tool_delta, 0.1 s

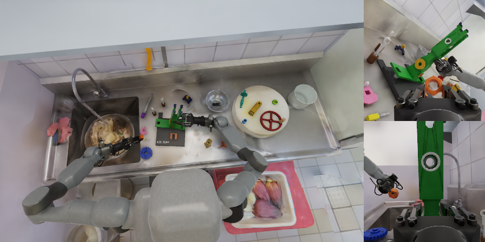R -64 1136 421, -99 -11 4, 4 0 100, 41. L -270 1125 291, 89 18 42, 42 -70 -58, 34. Camera 1285, -1 94 34, 100 2 0

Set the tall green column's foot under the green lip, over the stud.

R501500499500497500501 L500500500500500500466
